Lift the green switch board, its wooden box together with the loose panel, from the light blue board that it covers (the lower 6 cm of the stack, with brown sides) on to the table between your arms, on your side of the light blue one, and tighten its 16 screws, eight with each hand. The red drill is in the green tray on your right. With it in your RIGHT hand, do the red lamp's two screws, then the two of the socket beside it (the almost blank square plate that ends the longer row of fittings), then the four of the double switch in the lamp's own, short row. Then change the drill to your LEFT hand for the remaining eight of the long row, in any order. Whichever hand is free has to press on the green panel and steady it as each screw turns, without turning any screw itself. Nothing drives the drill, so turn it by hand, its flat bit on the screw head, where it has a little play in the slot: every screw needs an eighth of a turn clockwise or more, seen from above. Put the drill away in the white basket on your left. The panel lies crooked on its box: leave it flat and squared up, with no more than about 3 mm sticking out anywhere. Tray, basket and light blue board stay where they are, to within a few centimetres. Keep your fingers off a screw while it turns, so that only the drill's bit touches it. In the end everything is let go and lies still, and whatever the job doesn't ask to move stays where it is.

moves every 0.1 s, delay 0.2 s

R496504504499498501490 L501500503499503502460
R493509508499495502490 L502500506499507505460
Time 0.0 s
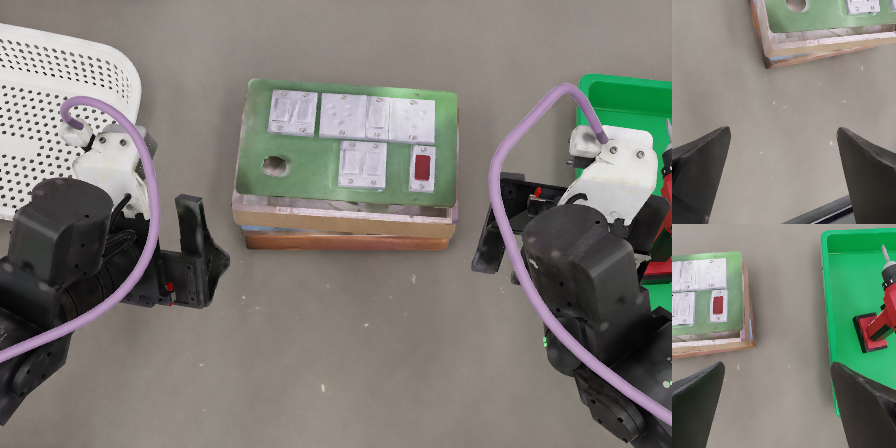C567 R554675324510547588599504486087 L470689322538562569592470475087

R483521520498488504492 L504500515497516510460
R475531532498482506500 L506496523497526513460
R468538544501473509500 L507494535498537514460
R462540550505465512500 L507498539498546515470
R464534547513457514500 L506505541499553512492
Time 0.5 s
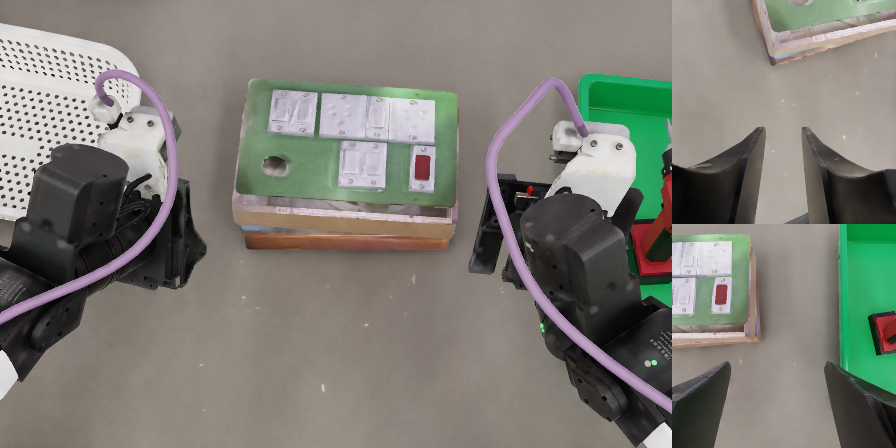C567 R551687330499554584600507497077 L470691329540570559591479463007

R466524543520452515500 L506509540500557508500
R473512531529449514500 L503513539503557501500
R478501521535447513500 L502515539505556495500
R485491506539449510500 L500518538509554487500
R489484496542452508500 L499519538511551482500
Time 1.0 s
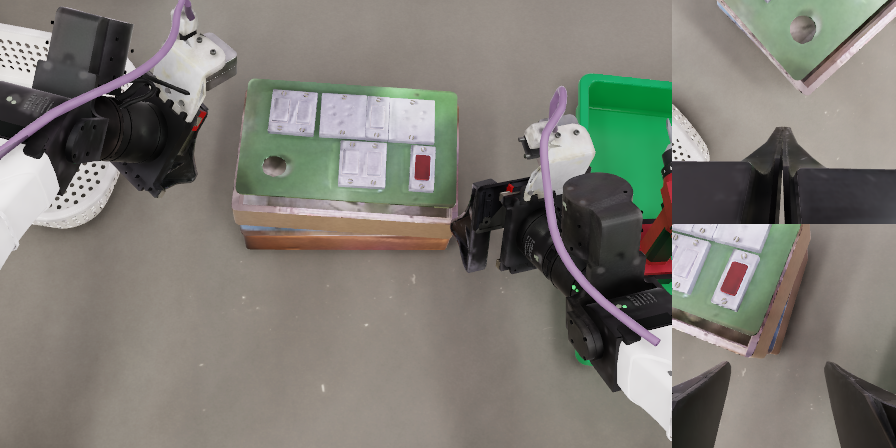C567 R548709340460550577592520534077 L470696349554578533564488424000

R490477490538461505500 L498518532513544478500
R491475489534469503500 L499514527515538475500
R490474493526479501500 L502505514513529477500
R492477497519486500500 L505497507511522479500
R495484499513492500500 L508489499507514484500
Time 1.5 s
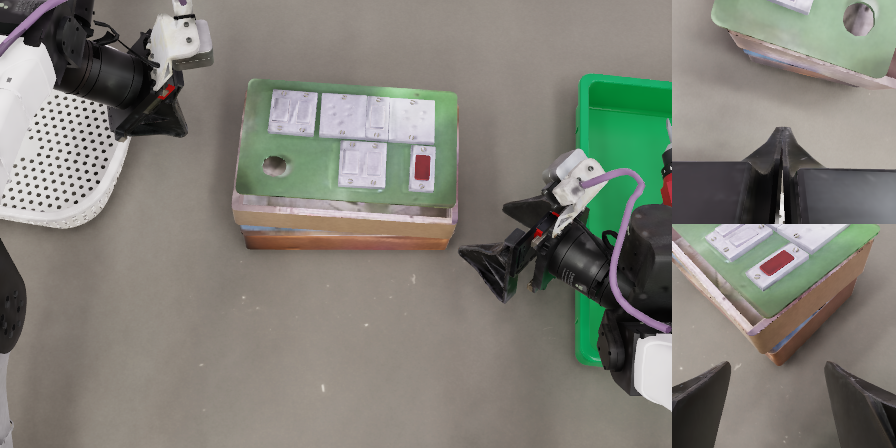C567 R547712338425521563566511575077 L464711369576565508515494401000

R498489500509495500500 L510485495504509487500
R499492501507497500500 L509485493502506490500
R500494501505498500500 L507486494500504491500
R501496501504498500500 L506487495500502492500
L506488496499502493500
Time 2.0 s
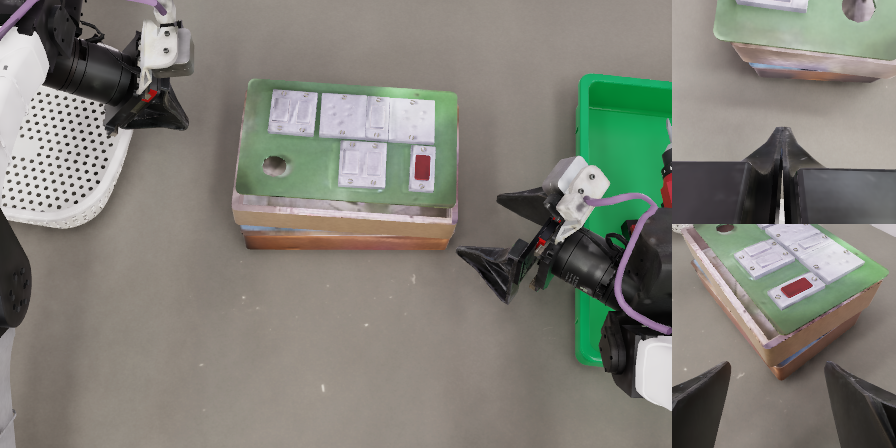C567 R546708338421515559561503580077 L464711370581558503504500400000

L505491496499501494500
L503492497499501495500
L502496498499500497500
hold
hold
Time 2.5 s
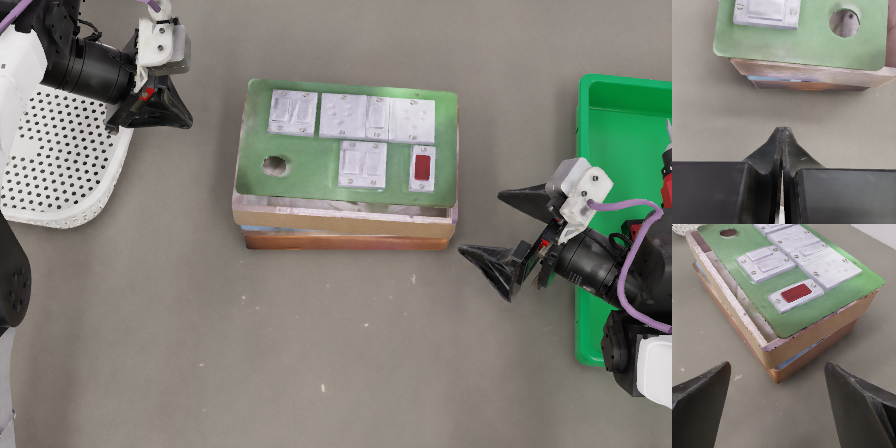C567 R546707338420514559559501580077 L466708369584554502502499400000

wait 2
R498504501 L502504501500500500505
R497508503 L504507501
R493516506 L510514500500499500500
R490521509 L516522499
R486520513 L522522498
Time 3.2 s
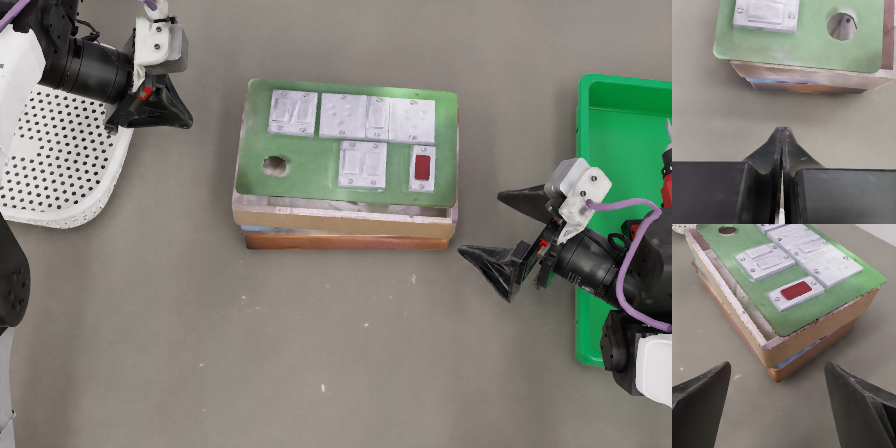C567 R546709338420514559559502580077 L466708369585553502502499400000

R482515515 L528510501
R479504519503501500500 L532497504505500501500
R478494523504502500500 L532491505505499501500
R481486524505502501500 L525486505505498501500
R485485522505503501500 L518486504505498502500
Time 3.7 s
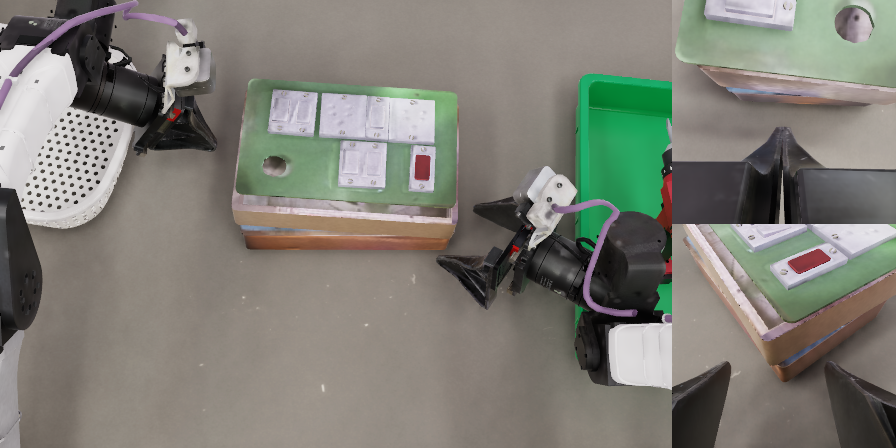C567 R541720340419518556558505582077 L473719367585552499503494400000

R487488513503502501500 L518486499504499501500
R485490506502501501500 L521486494504500501500
R481487501503497502500 L528484487502502499500
R478485498504494503500 L532481483501504496500
R473480493505488505500 L540475479499509491500
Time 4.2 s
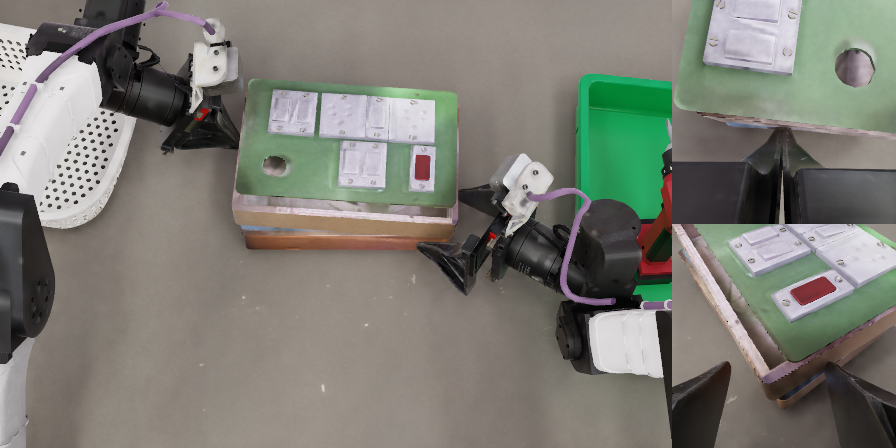C567 R536719344420517558559503581077 L480718367586551500504494400000

R468476488506482506500 L548469473498513486500
R468476489506482506495 L547469473498513486500
R468476489506483506495 L547470475498513487500
R469476489506483506495 L547472475498512487500
R468476487506482506490 L547473476499512486500
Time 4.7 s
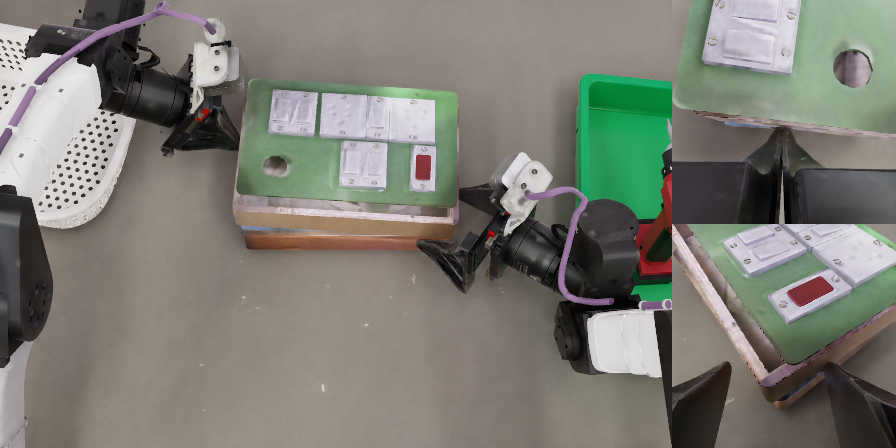C567 R536719344420517558559503581073 L479717367586552500504494400000

R468476487506482506495 L547476476499512486500
R468476487506482506490 L547476475499512487500
R467476487506482506490 L547476476499512487500
R467476487506482505495 L547476476499512487500
R466475487506482505490 L547476476499512487500
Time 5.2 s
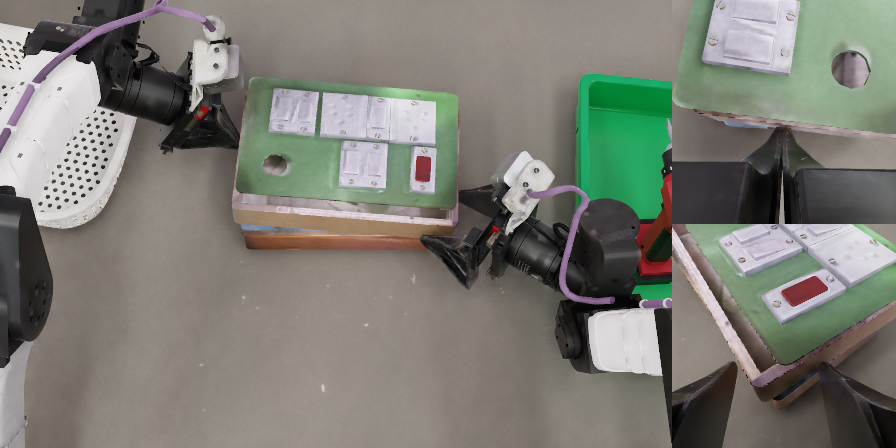C567 R537719344421517558560503580065 L479717367586552500504494400000

R466476487506482505495 L547476476499512487500
R466476487506482505495 L547477475499512487500
R466468488509482506495 L548468477501512485500
R466461490512482506505 L549460478503513484500
R465450491515481506500 L550448479505513483500
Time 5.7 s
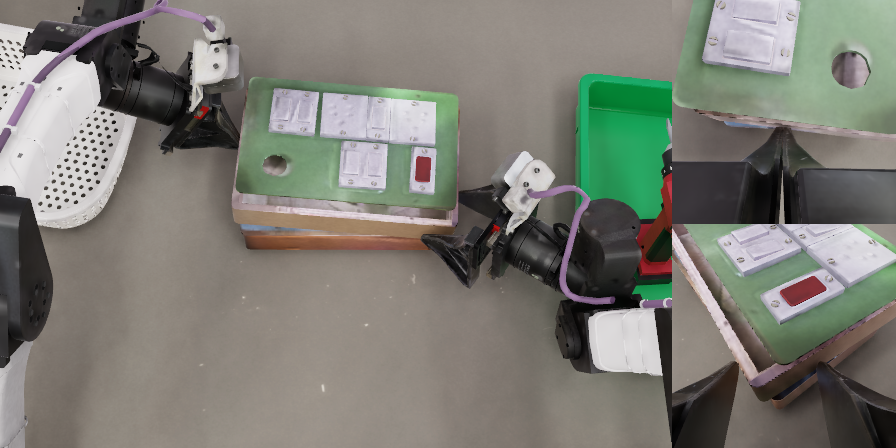C567 R537719344421517558560503580064 L479717367586552500504494400000

R465439492518481506500 L550437479507514482500
R465433491517481506500 L550430479506514482500
R466426491518481506500 L550427476505514483500
R466422491518481506505 L549430472503513483500
R466422491519482506500 L547437468500513484500
R467430492519482506505 L546447465498513485500
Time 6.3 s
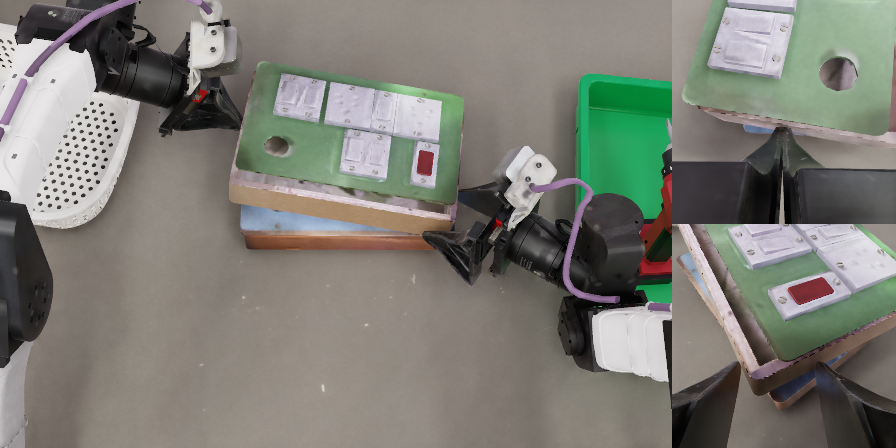C567 R536715344420517557559505581060 L481707370587549503503501400000

R467434493520482506500 L546451466498513486500
R467438493520482506500 L546457467498513486500
R467440493521482506500 L546460467498513486500
R467438494522482506500 L546461468499513486500
R467437494523483506500 L546462470500513486500
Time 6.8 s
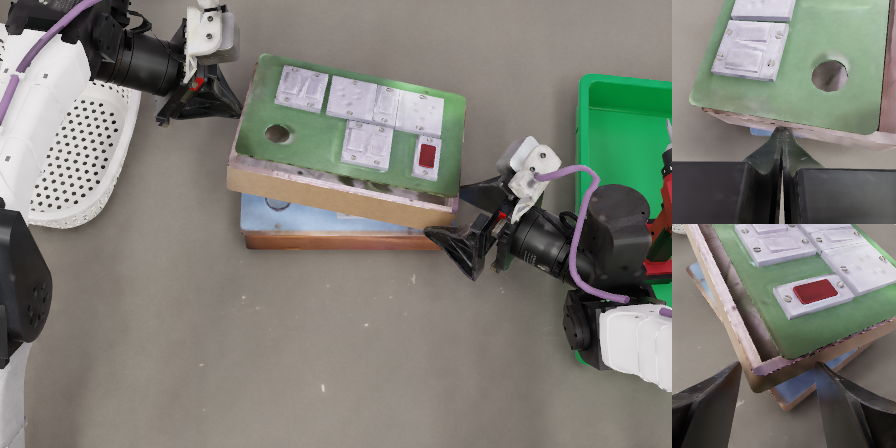C567 R536713343420519557559507581059 L481703369587549503503501400000

R467437495523483506500 L546463470500513486500
R467437495523482506500 L546463470500513486500
R468443494521483506500 L545467469499512486500
R468449494520483505500 L544472469499512486500
R469459493518484505505 L542480468498512486500
R470468492516485505500 L541488467496512487500
R471478491514486505500 L539493467495511487500
R472488490511487504500 L538497467494511487500
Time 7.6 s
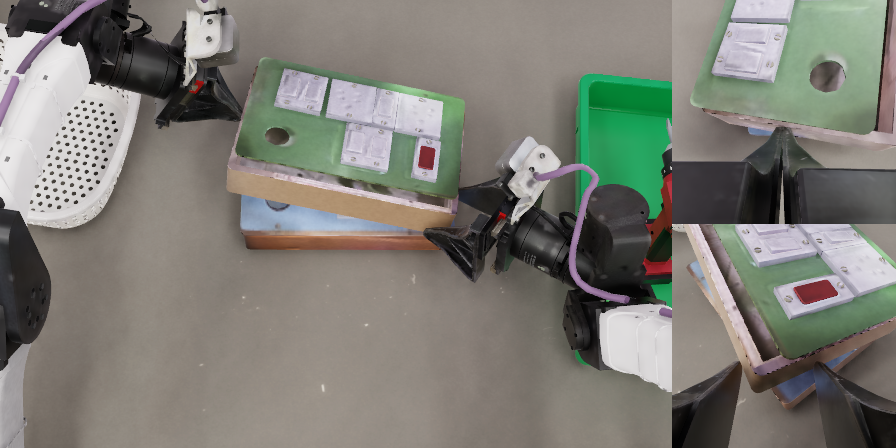C567 R536713343420519557559507581059 L480705369587549503503501400000

R473494488509488504500 L538498467494511488500
R473496488506488504505 L539494469495511488500
R473494489506488504500 L539490472497511488500
R474492489505489504500 L538489474497510488500
R480496491503492503521 L528493481499508491500
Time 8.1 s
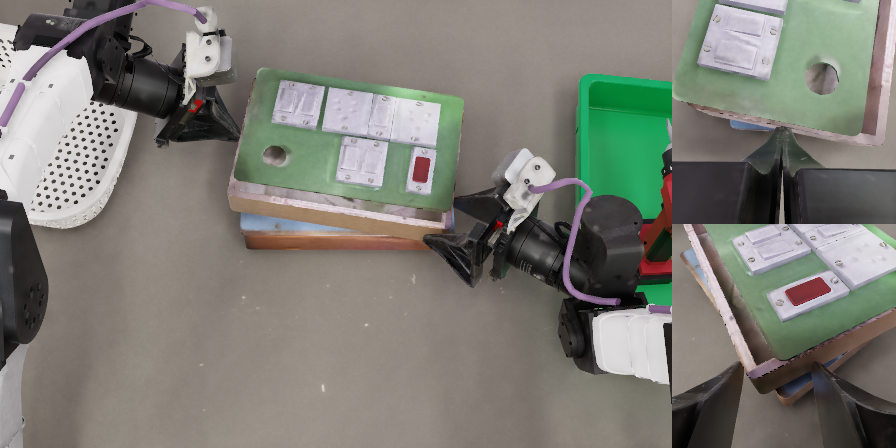C567 R536718343420519557559506581055 L479712367587549500503496400000

R486501492500495502521 L519496488500505495500
R495502495501499499517 L508498493501502502500
R505502498502503497500 L499501498503500509500
R506501498501503497500 L499501499503500509500
R503495501502505497500 L496503491503500511500
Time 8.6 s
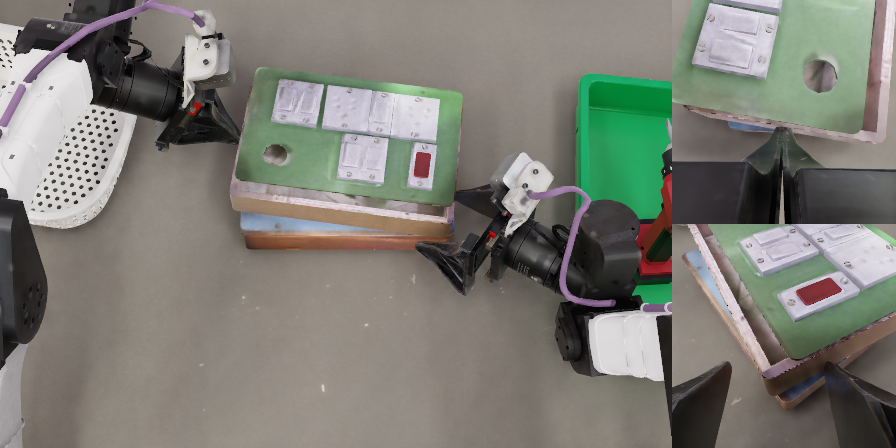C567 R536718342419517556558505581076 L479713366588548500503496400000

R498488503502506498500 L494502486503500512500
R497485503502508499500 L492502483503500512500
R496485502502507499500 L494498483504500510500
R496488501501506500500 L496494486506501508500
R497491502500505500500 L498494488506501507500
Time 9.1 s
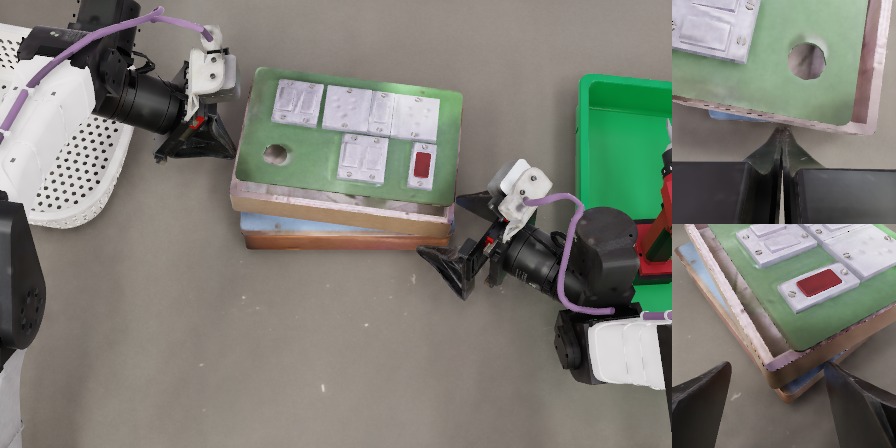C567 R536718342422518560561502579076 L478716362584554499503493400000

R498493502499505501500 L499495491507501506500
R497492501500504501500 L499496492506501506500
R496491501500504501500 L499496492506501506500
R496490500500503501500 L499495494507501506500
R497489501501503501500 L500495496507501505500
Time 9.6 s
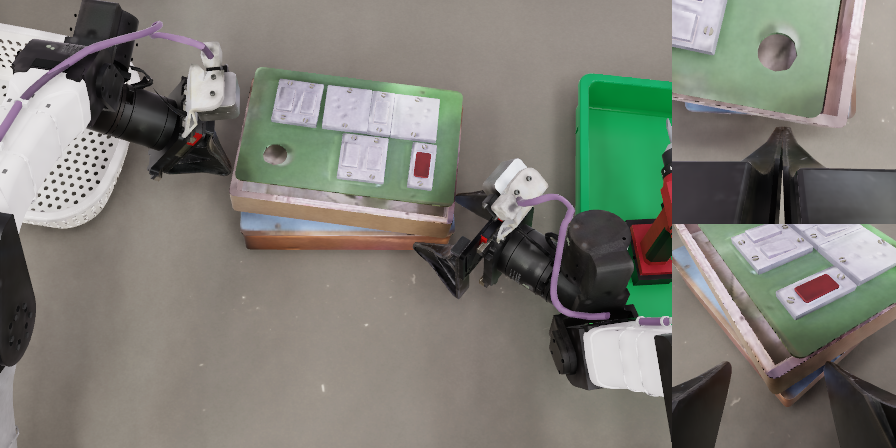C567 R535718342425519563564502576076 L477716357582557498503492400000

R498489501 L500494498507501505500
R498490500 L501494501507501504500
R497491500 L500495500506501505500
R497492500 L500495500506501505500
R499495500 L500495499505500505500
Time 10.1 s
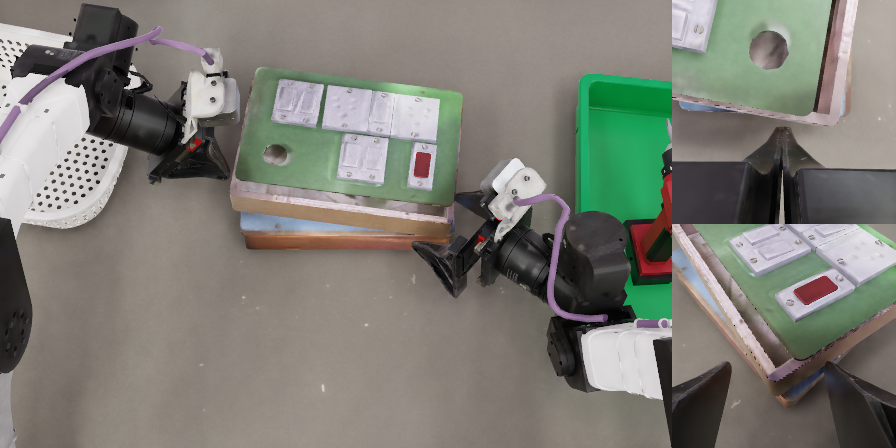C567 R535717343426519564566501575076 L477716356582557499503493400000

L501495500505500504500
L500496501504500502500
L499499502
L498502501
L498504500
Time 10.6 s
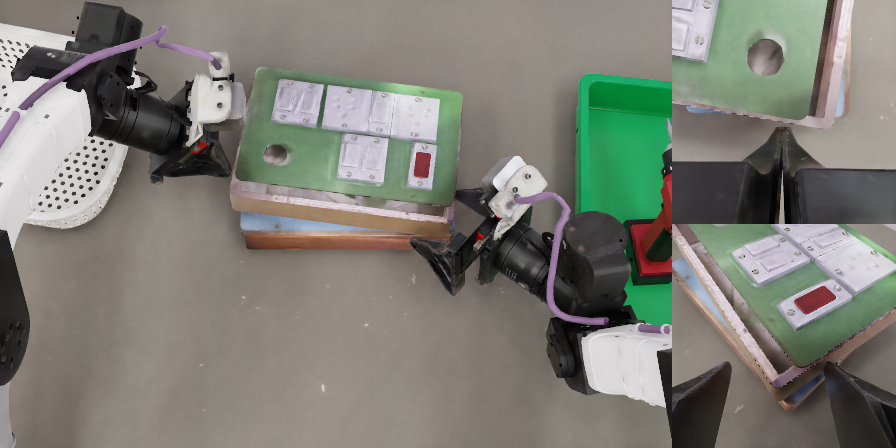C567 R535715343426518565567502575076 L477714356580560501502499400000

L499502500
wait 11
R500500508500498500500 L504501499499500498500
R500500517500496501500 L508500499499499497500
R496497515501495501500 L514498496498501495500
R491495512502493502500 L518496492497502493500
R490495505503491501500 L521493487497502492500
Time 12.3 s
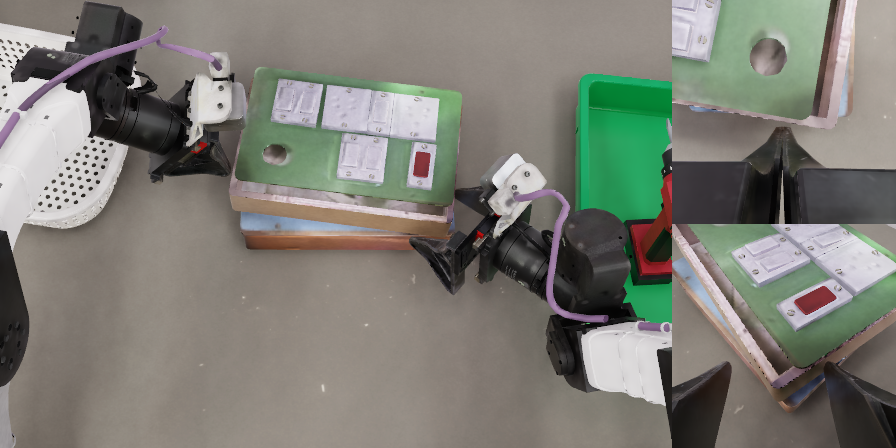C567 R534715344426518565566502575076 L477715357580560502503499400000

R490495503503489502500 L522493484498501492500
R492496506502486502500 L523491479499498492500
R492496506502484502500 L523485478501496493500
R492497506501482501500 L525478478504493494500
R491499505501480501500 L525476482506491494500
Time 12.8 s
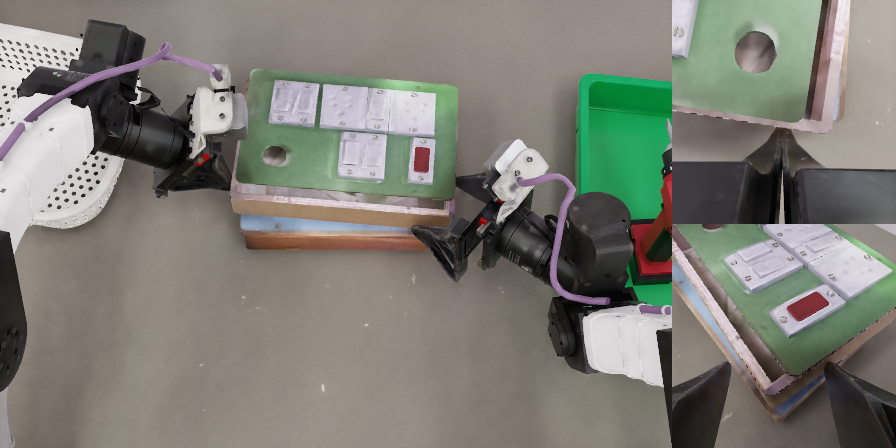C567 R535715348423518562563502578076 L478719351581559502507494400000

R489500504500477502500 L524477485507488495500
R488501502499475503500 L523478489508486496500
R487502500498475503500 L524478493509484496500
R487503498497474503500 L524478495510483496500
R486504496497475503500 L524477498511482496500
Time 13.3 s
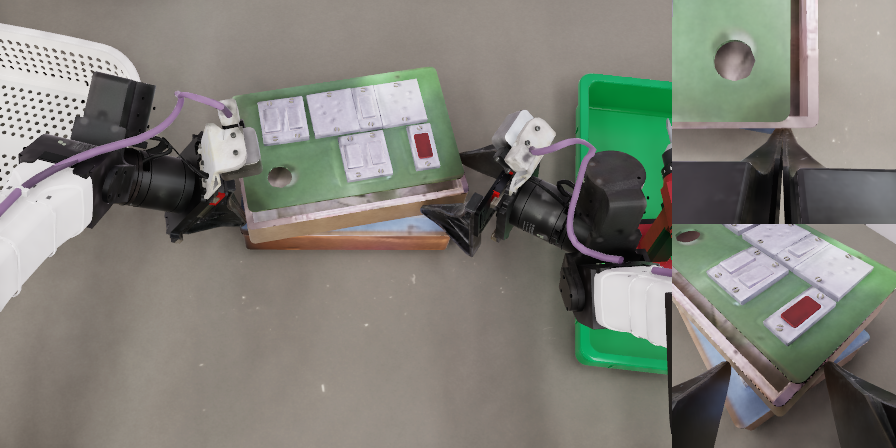C567 R537714354417517553554501584077 L482717341580558512519493402000

R486505495496475504500 L524476501511482495500
R486506493495477504500 L524475504511483495500
R486506492495477504500 L523475506511484494500
R486506489494479504500 L521474509511486494500
R486506487494481505500 L519474511511488494500
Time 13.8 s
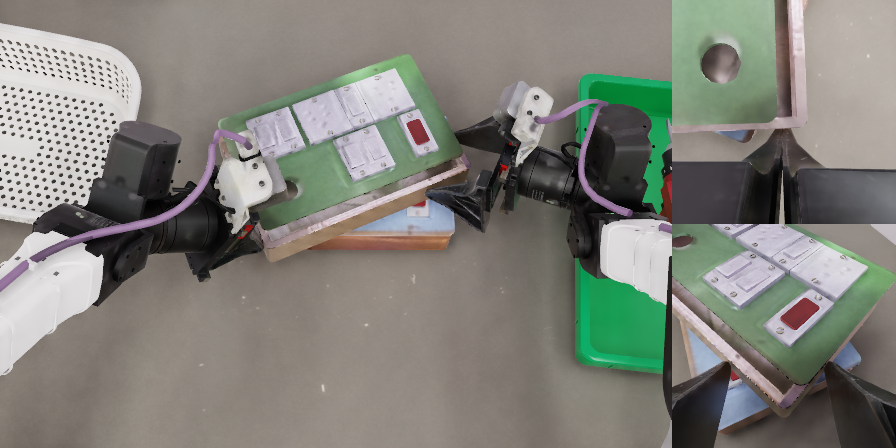C567 R537714360409517538539500592077 L488716333575560528539495408000

R491507487494486504500 L513478512510490495500
R494507489495490504500 L508482512509492496500
R501507493496494503500 L501488510507494498500
R509506499497497502500 L495494507505494500500
R511507497497497502500 L490493507505497501500
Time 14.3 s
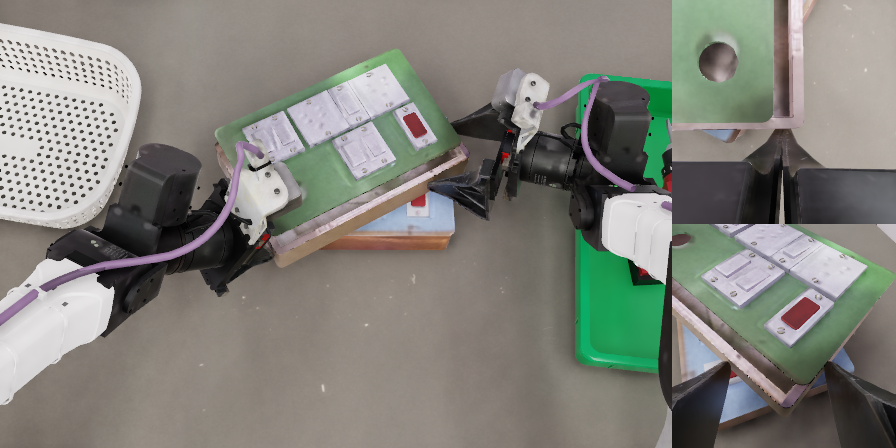C567 R537714361407518533533499594077 L490716332571561535548495412000

R512507496497497502500 L485491507505499501500
R510506497497498501500 L473488512505506500540
R508506498498498501500 L461487515505512499540
R505505499498498501500 L454485524505521496540
R504504499 L457482533507527493538
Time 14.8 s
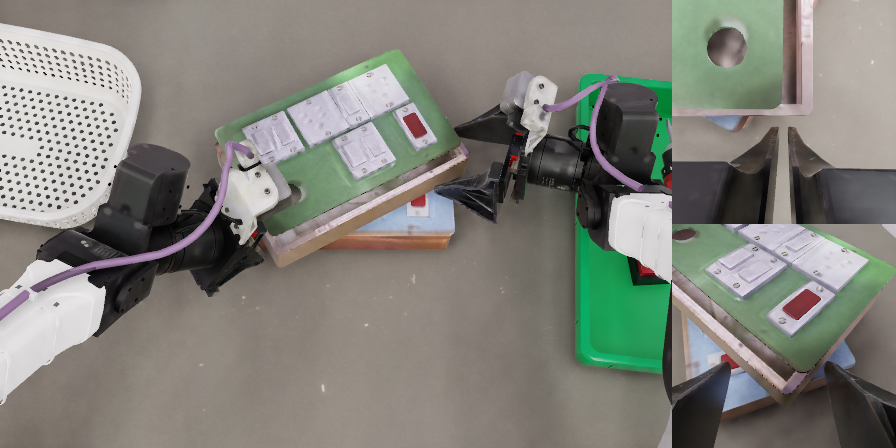C567 R539715360407518531532501595077 L482717333571562534547495412037

R504504500 L470487537506533491534
R504503500 L480494533504536490521
R504503501 L496497525502536490500
R502503501 L505496519501534489500
R501503501 L508496507500527490500
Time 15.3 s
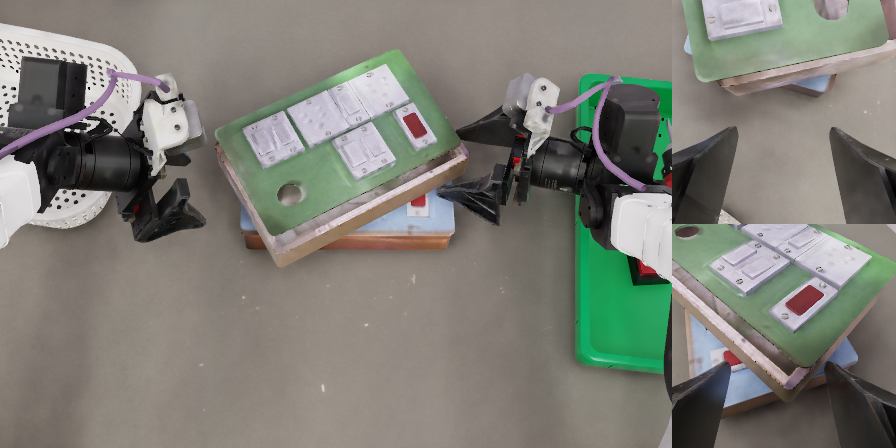C567 R540715360406518530531501595077 L467713353582555515519499402075

R499502500 L507496498499520491500
L503496489497512493500
L501494489497506494500
L500494493498503496500
L500495496499501496500
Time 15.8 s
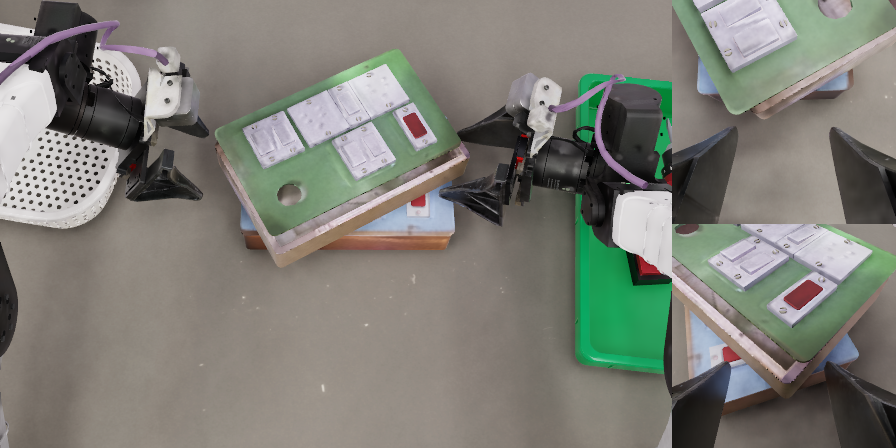C567 R540716360406517529530502595077 L470714357586550496496500400075

L500495499499501497500
L500495500499500497500
L500496501
hold
hold
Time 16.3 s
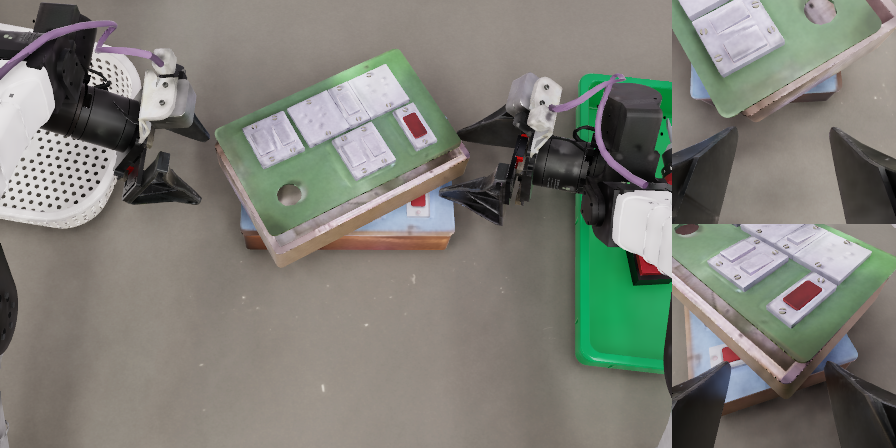C567 R540715360406517530530502595077 L470712356587548494494499400075

hold
hold
hold
hold
hold
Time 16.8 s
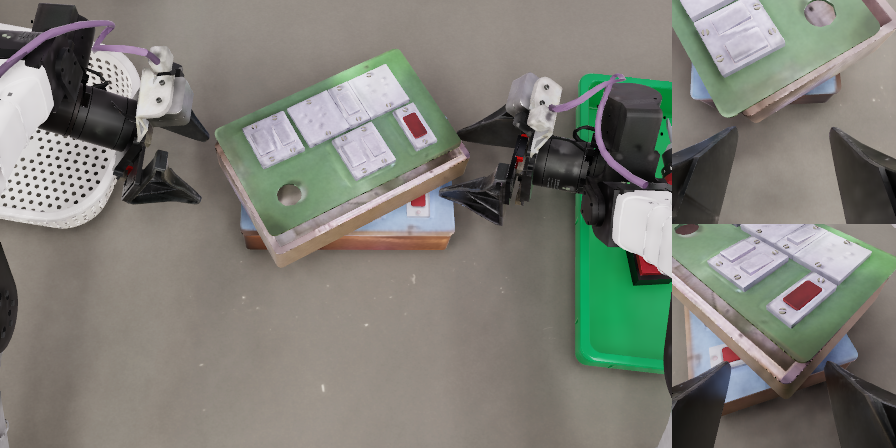C567 R540715360406517530530502595077 L470712356588547494494499400075

R500500501500500499500
R500501502500499498500
R499501504499497495500 L501503503500500499500
R499503505498494493500 L503506505
R498506503496493490500 L510509508500500497500
R496512498494491489500 L516511509500500497500
R493515493492491489500 L524507508501500497500
R491515491492491489500 L530503505
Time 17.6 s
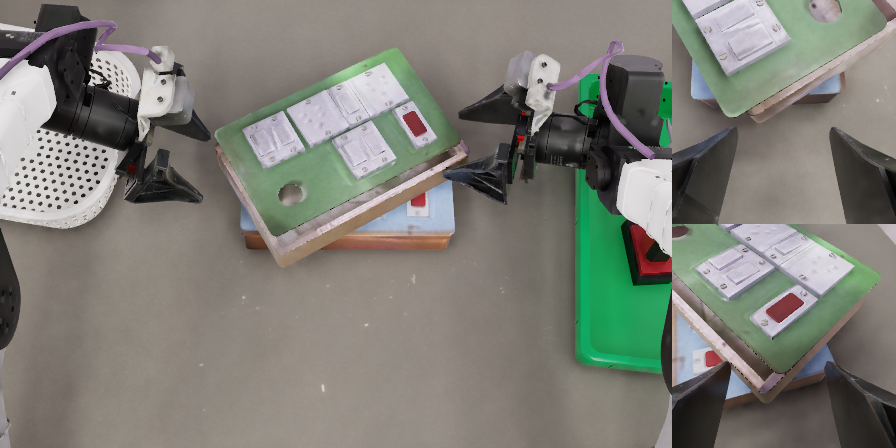C567 R540712365406523525525498597077 L470715357589546494494498400075

R491515489493493491500 L531500501
R490514488494494493500 L526501497
R485513482494495496500 L521497498500500498500
R481510480495496498500 L519493499
R477505476494495501500 L522488499503502496500
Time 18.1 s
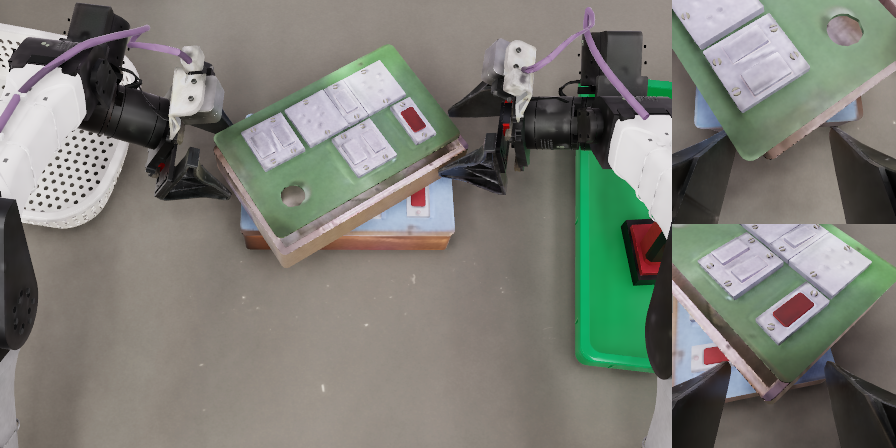C567 R537714365407532516517500598077 L478717359589545494494499400075

R473501471493493504500 L525485498505504494500
R466494464489488509500 L531478498509507490500
R459488457486483513500 L536472498512509487500
R460488457486484513495 L536472498512509487495
R460488459487484513495 L535472498512509487495
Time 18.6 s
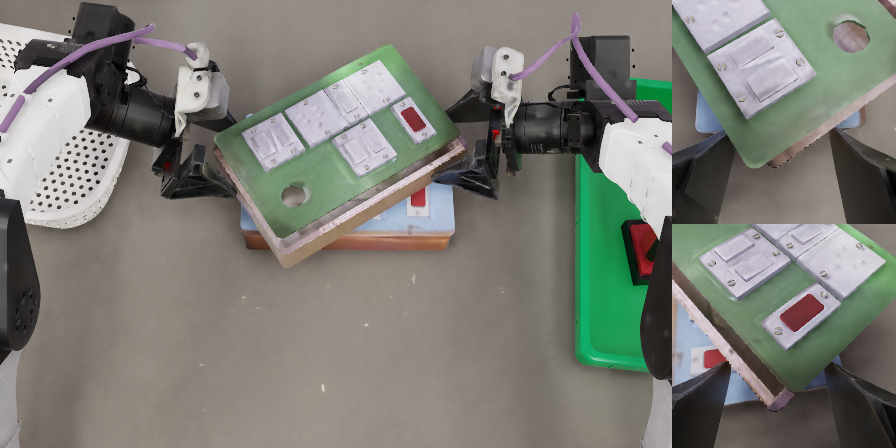C567 R536715365407533517517499599077 L479716360589544495495497400076

R460488459488485513495 L535472498512509487495
R460488459488485513505 L535472500512509487490
R460488459488485513500 L535472500512509487495
R460488459488485513500 L535472500513509487490
R460488459488485513500 L536472502514509487490
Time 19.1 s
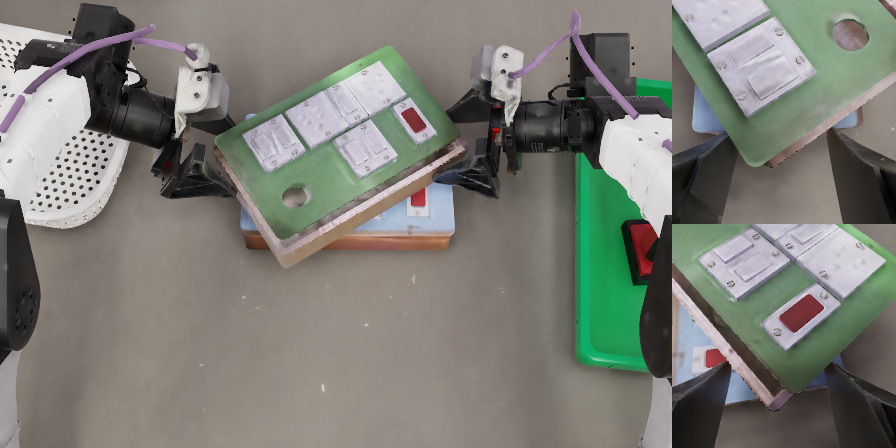C567 R536715365407533516517499599076 L479717359589544494495496400069

R460488459488485513500 L536471502514509487495
R460488459488485513500 L536471502514509487490
R460488459488485513500 L535472502514509487495
R460488459488485513500 L536471502514509487495
R459481460490484514500 L537463503516509485495
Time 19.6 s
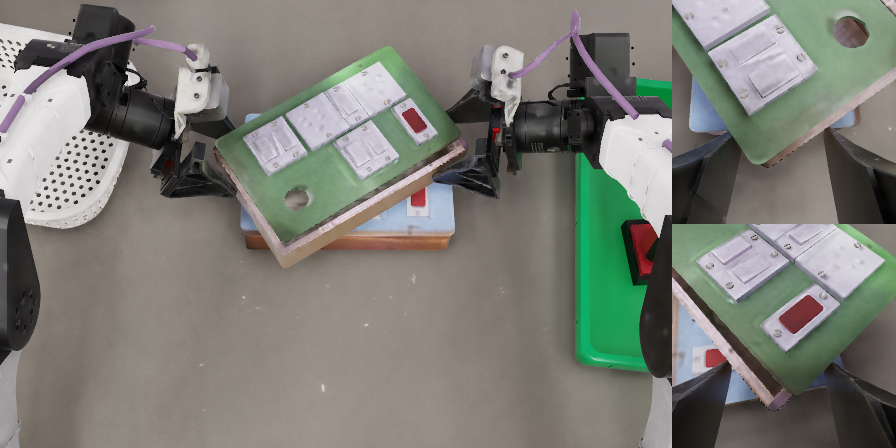C567 R536715365407533516517499599076 L479717359589544494495495400065

R459475461492483515500 L538455504518509484505
R458464461493483516500 L539443504519510483500
R457454462495482518500 L540432504520510481500
R457448462495482518500 L539426503520510481500
R457442462496483518500 L539420503520510482500
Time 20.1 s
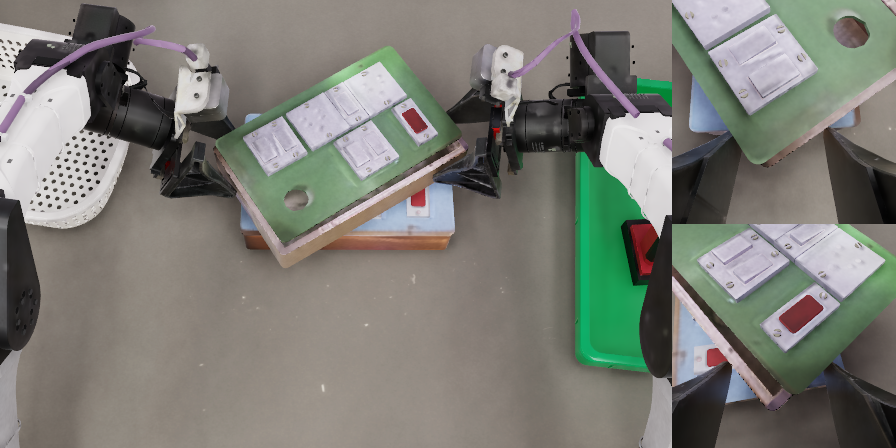C567 R537715364407534515516500599075 L479716359589544493495495400065

R457438461495483518500 L539417501520510482500
R457437459495483518500 L539416499519510482500
R456440459495482518500 L539423498519510482500
R456445458496482518500 L539428498519510482500
R456451458495482518500 L539434498519510482500
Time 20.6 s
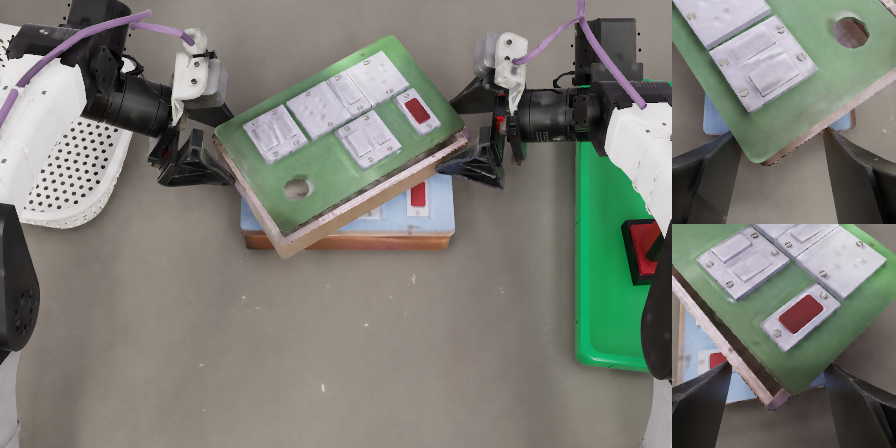C567 R537710365407534516516500599075 L479711360589544494495496400065

R456454457495483518500 L539438497518510482500
R456454458496483518500 L539438498519511482500
R456454459496483518505 L539438499519510482500
R456454459496483518500 L539438499519510482500
R456455459496483518500 L539440499519510482500
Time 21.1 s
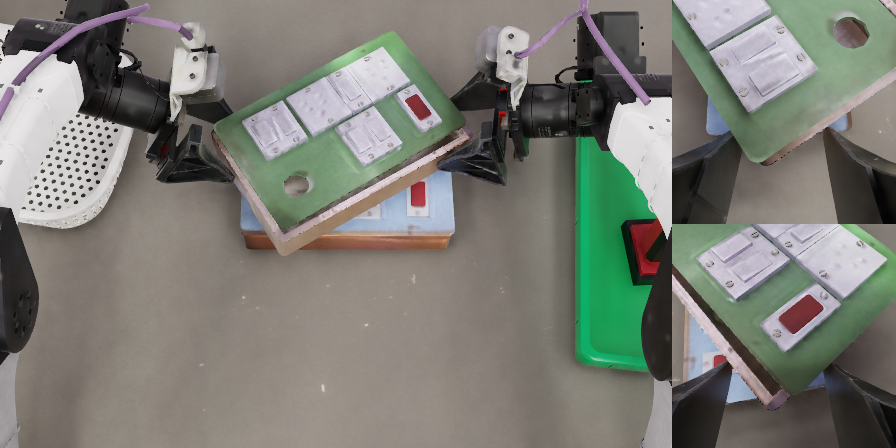C567 R537709365407534515516501599075 L479709360589544494495496400065

R456455459496483518500 L539440499519510482500
R456452453496483518500 L538439494519511482500
R456450447496483517500 L537437488519511482500
R456447437496483516500 L534437479519511482500
R455447429496483515500 L533438472519511483500
R455452422496484514500 L531445465518511483500
R455458419497485513500 L530452463518511484500
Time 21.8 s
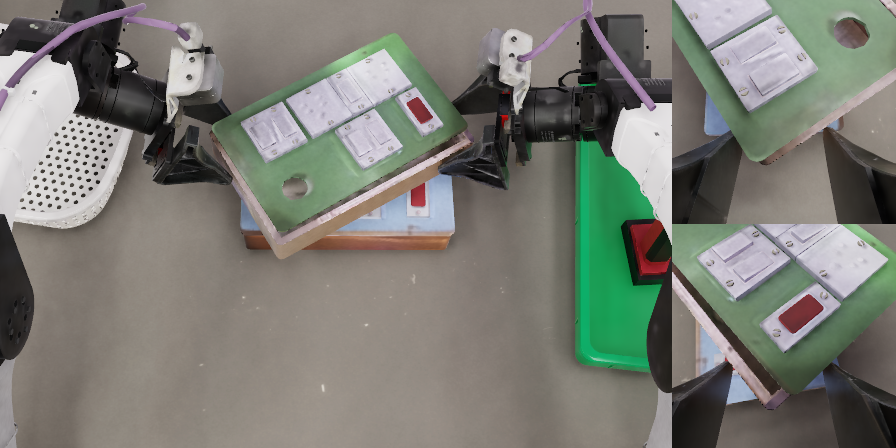C567 R537705360407534515516501599074 L478705355589544494495497400064

R455464416497485511505 L528459460517511484500
R456467416498485510500 L527461459517511484505
R456469415499485510500 L526462457518511485500
R457471414500485510500 L525462456518510485500
R458472413500484510500 L523463454518510485500
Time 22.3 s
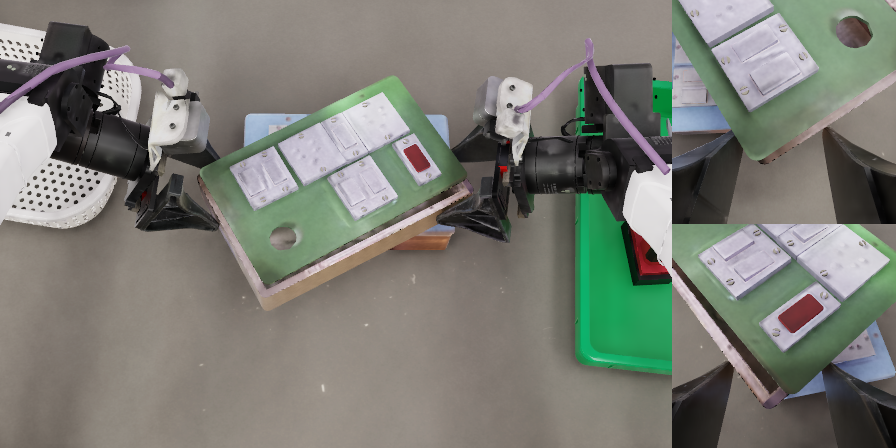C567 R535702343409537516519502598073 L476703341589545492493496400064

R459473414500484509500 L523465454517510486500
R459474416500484509500 L522467455517510486500
R460475417500484510500 L522470456516510487500
R461475420500484510500 L522472457515510487500
R462475423500484511500 L522473458514510487500
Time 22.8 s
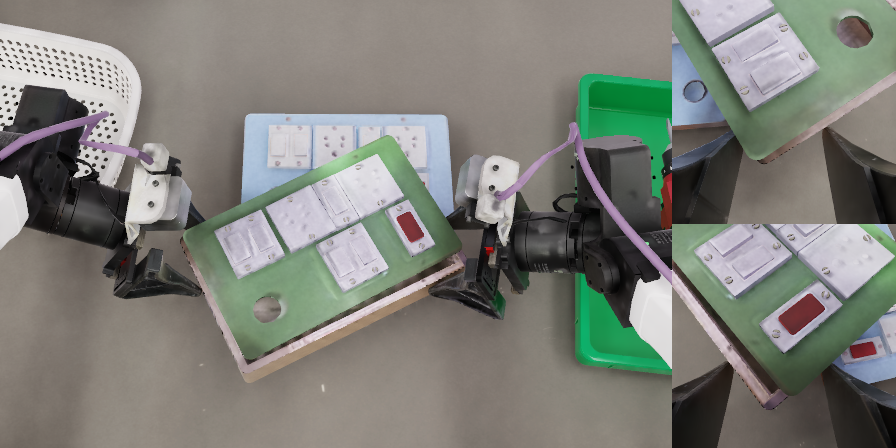C567 R532701322412544520522499598073 L473701322588546491490498400063

R463479428500483512500 L522478462513509486500
R463483432500483513500 L523483464511509486500
R464493440499482513500 L524493471510509485500
R465499448500482514500 L525501478511509485500
R465506461502482515500 L526509490512508483500
